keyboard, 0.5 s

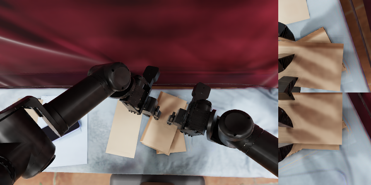R 113 757 128, -18 98 8, 90 19 -39, 32. L 24 755 164, 27 96 -12, 88 -30 -38, 26. Camera 797, -4 94 33, 100 4 0

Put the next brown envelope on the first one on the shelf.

R> a11 s1 q1 x2 L> a12 s2 q1 x1
